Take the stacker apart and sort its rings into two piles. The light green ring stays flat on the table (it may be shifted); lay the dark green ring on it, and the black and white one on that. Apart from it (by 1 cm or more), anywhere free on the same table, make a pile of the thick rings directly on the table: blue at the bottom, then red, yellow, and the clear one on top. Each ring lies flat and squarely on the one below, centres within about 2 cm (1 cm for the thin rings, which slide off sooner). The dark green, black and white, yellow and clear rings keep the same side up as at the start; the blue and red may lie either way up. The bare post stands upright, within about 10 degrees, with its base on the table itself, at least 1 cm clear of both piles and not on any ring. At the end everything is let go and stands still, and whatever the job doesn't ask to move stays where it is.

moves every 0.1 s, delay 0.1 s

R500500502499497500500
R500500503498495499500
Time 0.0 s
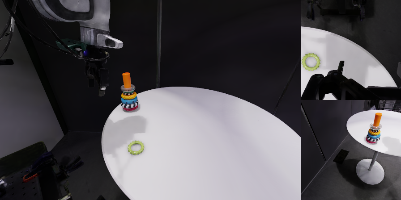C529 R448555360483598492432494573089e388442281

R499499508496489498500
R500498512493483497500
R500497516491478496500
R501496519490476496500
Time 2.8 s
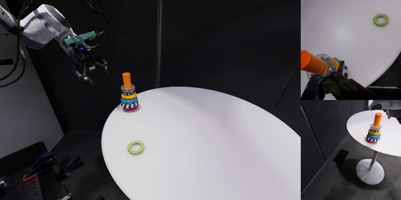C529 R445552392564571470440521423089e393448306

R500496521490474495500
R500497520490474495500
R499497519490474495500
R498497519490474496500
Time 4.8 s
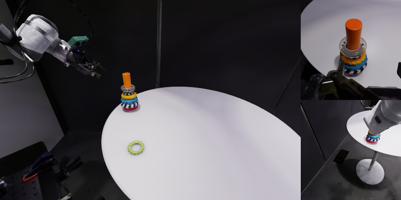C529 R444552407582557503504500400089e391447306

R501495499
R501497499
hold
hold
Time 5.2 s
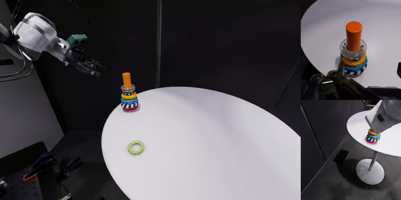C529 R444550407582557504505500400089e391447304

R501502501
hold
hold
hold
R499501501
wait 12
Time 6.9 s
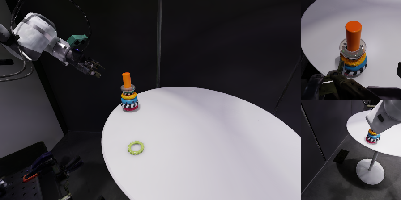C529 R444550407582557504505500400089e391447304

R508503504
R515505508
R527510514
R537514519
R540516521
R543517520
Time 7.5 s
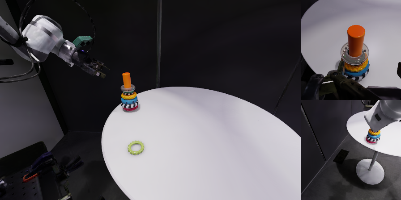C529 R451552409582557504505500400089e394448307

R540516519
R533512516
R529509512
R524506510
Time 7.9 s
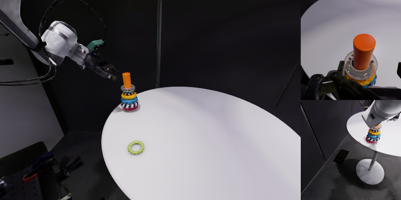C529 R462557413582557503504500400089e399452312

R522504508
R519503506
R516502505
R512501505
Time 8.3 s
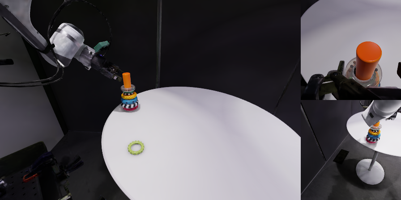C529 R468558414582557503504500400089e402453314

R510501505
R510501505
R511502504
R512502504
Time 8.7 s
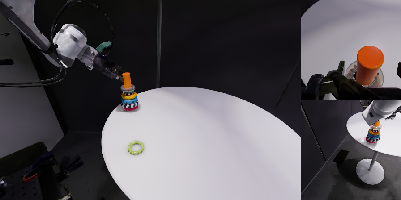C529 R470559414582557503504500400089e403454315

R510502504
R507501504499499500460
R505500504499498500460
R503499504500498500460
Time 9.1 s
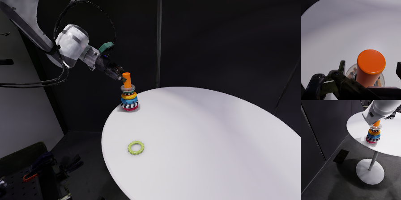C529 R472559414582557503504500400081e403454315

R503499503500499500460
R503499503500499500460
R503499502500499500460
R501500502500499500460
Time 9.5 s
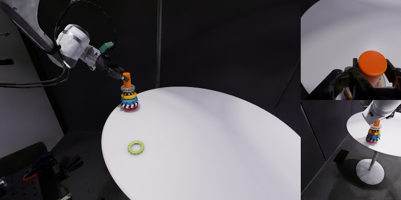C529 R473559415582557504504500400044e404454315

R500500502500499500461
R499500501500500499461
R499500501500500499461
hold
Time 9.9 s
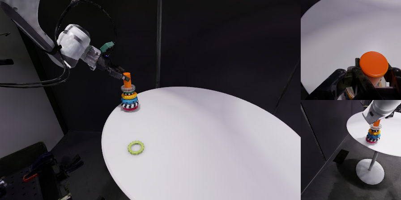C529 R474559415582557504505500400040e404454315

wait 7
R500492499
R500484498
R507480489500503500490
R514476480500505500490
R522479467500507501490
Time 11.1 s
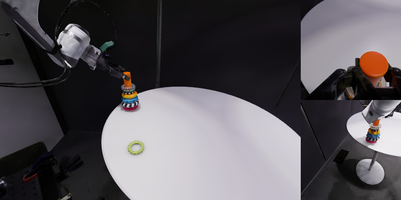C529 R474558415582557504505500400040e404454315

R528482458499508501490
R527487455499508501490
R526490452498508501490
R523492451499508502490
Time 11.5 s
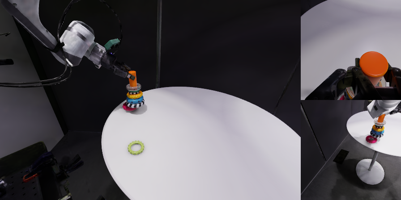C529 R483555408583556498497501400040e404453313

R520492453499508502490
R521492452500508502490
R521492452500508502490
R519492454501507502490
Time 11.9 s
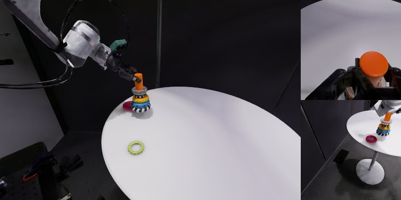C529 R492555397583556490489499401040e405452310

R520493454501508502490
R521493453502508502490
R519493457502508502490
R520494456502508502490
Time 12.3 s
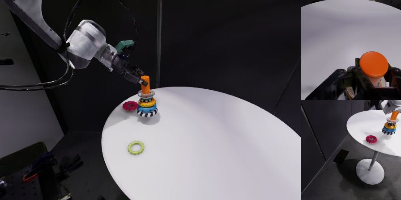C529 R501555386582555483480498402040e407451308

R520494455502508503490
R518495458502507503490
R519494456502508503490
R519494456502508502490
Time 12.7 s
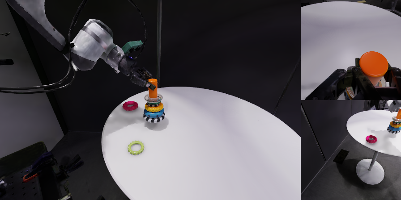C529 R509555375580555476472499404040e409451306

R517494459502507502490
R518495458502507502490
R520495457503508502490
R517495460503507502490
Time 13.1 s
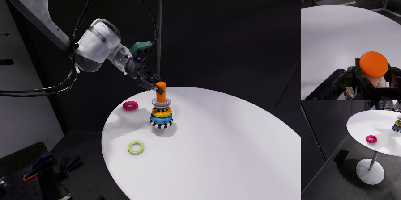C529 R517555364578555470464498407040e410451304

R516498463503507503490
R514501467502507502490
R508501476502505502490
R504509485502503502490
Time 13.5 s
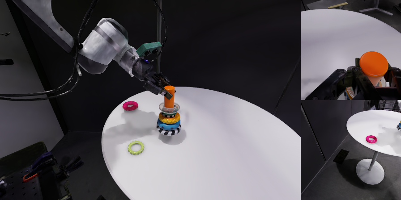C529 R524555354576555464458499409040e412451303

R500515491503501502490
R499518494503500502490
R500515494
R500512494
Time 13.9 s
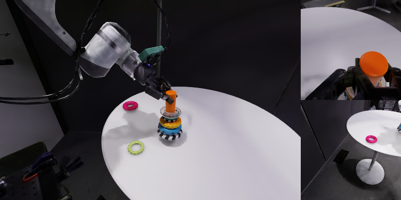C529 R524560352574556463456499410040e414452304

R500508495
R500507496
R500507496
R500504496
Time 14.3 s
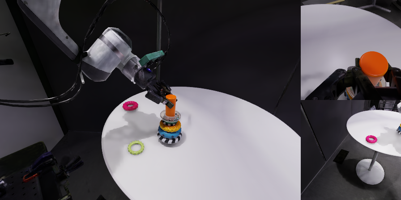C529 R525563352574556463456499410040e415453305

R500504496
R500504496
R500502497
R500501497
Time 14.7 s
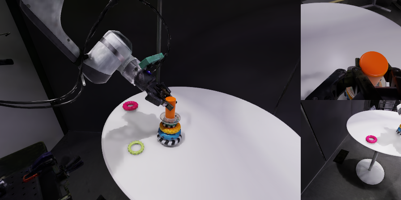C529 R524565352574556463456499410040e416454306

R500499497
R500499496
R500499496
R500499497
R500499496
R499499497
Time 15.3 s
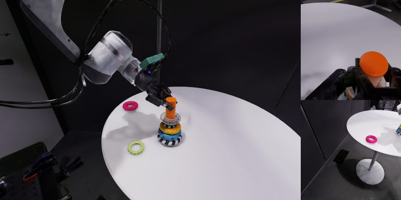C529 R525566352574556464456499410040e416454305

R498499497
R496499498
R496499499
R496499499
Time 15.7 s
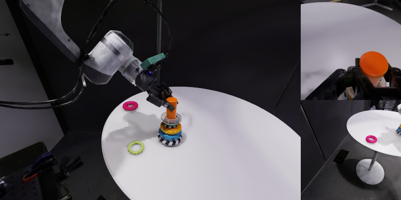C529 R525566351574557465457500410040e417454305

R497499499
R497499499
hold
hold
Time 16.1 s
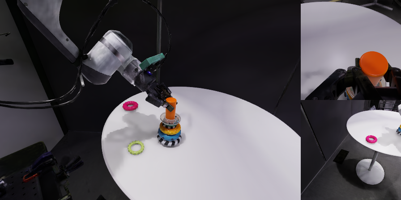C529 R525566351574557465457500410040e416453304

hold
hold
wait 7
R501499500499501500525
R501499500499501500525
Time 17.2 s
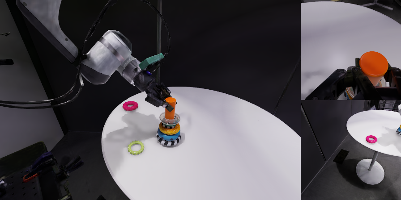C529 R524566351574557465457500410040e416453304

R501499500499501500525
R501500501500501500518
R500503501500500501509
R500504501
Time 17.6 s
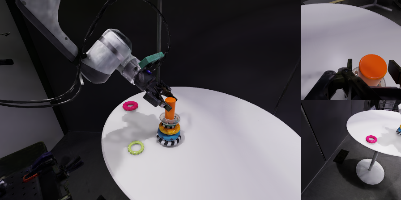C529 R524564351574557464456500410064e416453304

R500504501
R500504501
R501504501
R501503501
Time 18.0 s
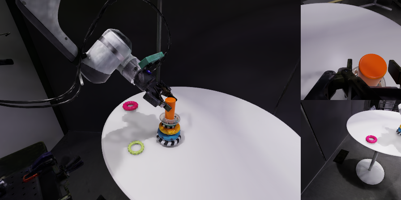C529 R524565351574557464456501410065e416453304

R501503501
R501503501
R496502504500500501524
R491501506500500500524
R481502511500500500522
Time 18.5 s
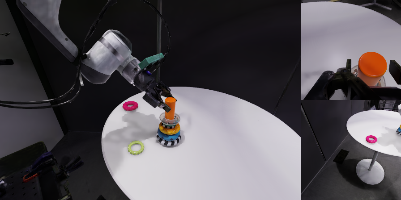C529 R524566351574557464456500410072e416453304

R475502513499500500512
R471502512
R473505509
R477506505
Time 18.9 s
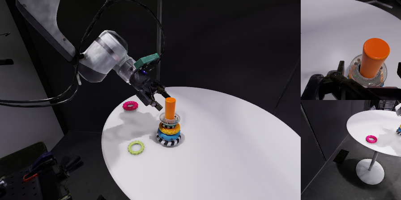C529 R518567356573558465457499410089e415453306

R482507501
R486507499
R487506498501501497500
R489504498501501497500
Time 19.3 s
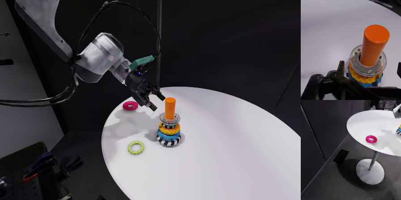C529 R514569358573559465458498409089e414453307

R489503498501501497500
R490503499501501497500
R491503499501501497500
R492502498501501497500
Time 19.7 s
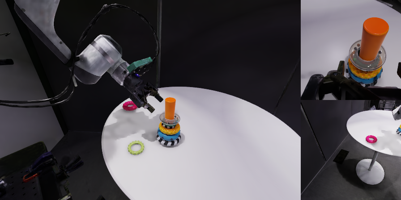C529 R512571358573559465458498409089e414454307

R494500498500501497500
R495499497500501497500
R496498497500501497500
R496498497501501497500
R496497497501501497500
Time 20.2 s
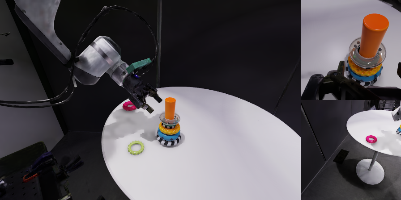C529 R511572358573559465457498410089e414454308

R497497497
R498497498
R500496498
R501496498
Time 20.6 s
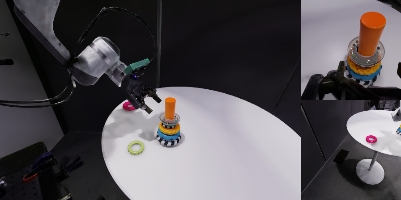C529 R510572358573558464456499410089e414454308

R501496498
R501497498
R500498499
hold
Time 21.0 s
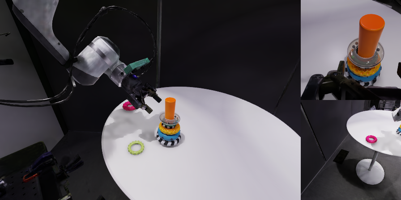C529 R510571358574557464457500410089e413454308

hold
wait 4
R505507499
R509513497
R516522494
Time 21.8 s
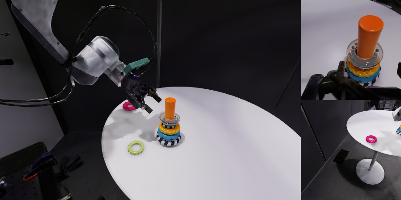C529 R510571357574557464457500410089e413453307

R520529493
R518529495
R520526496
R522521499
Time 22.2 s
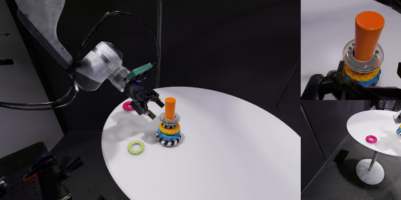C529 R513576354574557464457499410089e416455309

R520515502
R520512502
R519510502
R518508502
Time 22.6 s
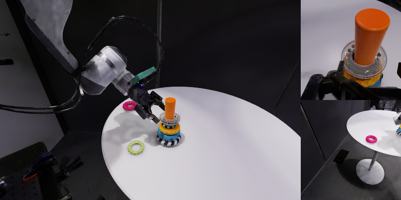C529 R517579352574557464457499410089e418457310

R517508502
R517508502
R517508502
R517508502
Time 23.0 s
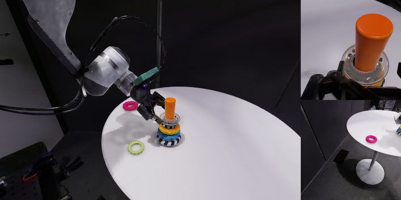C529 R520579351574557464457500410089e419457310

R515508502
R512508503
R510508504
R509508504
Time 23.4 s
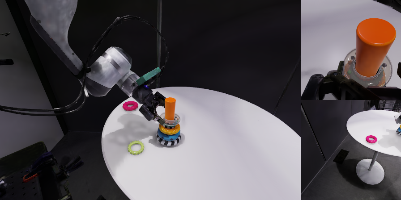C529 R522579350574557464457500410089e420458310

R508508504
R508507504
R505506503
R503503503499499500460
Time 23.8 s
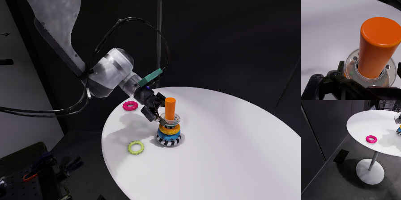C529 R523581351574557464456500410089e421459310

R500500503499499500460
R498498502499499500460
R498499501500500500460
R498499500500500500460
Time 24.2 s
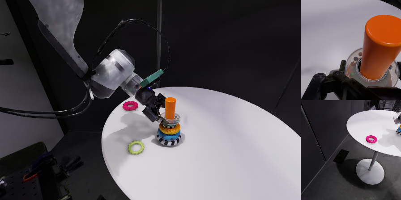C529 R524581351574557465457500410084e422460311

R498499499500500500460
R498499499
R498499499
R498499499
R498499499
R498499499
R498499499
R498499499
R498499499
R498499498
R499499498
R499499498
R499499498
R499499498
R499499498
R499499498
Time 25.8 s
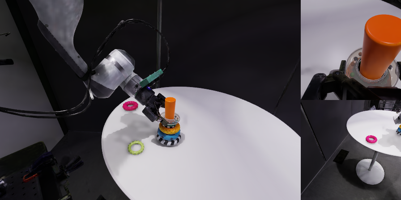C529 R524581352574557465457500410084e422460311

hold
hold
hold
hold
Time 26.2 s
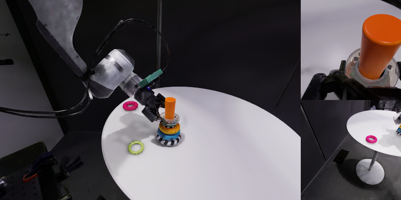C529 R523581351574557465457500410084e422459310

R501491499
R501484498
R500467498
R498453498
R496440498
R494433498
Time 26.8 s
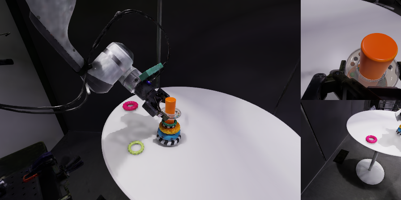C529 R524573351575556465458501409084e419456307

R493435498
R493441498
R484456500
R476469502499499502490
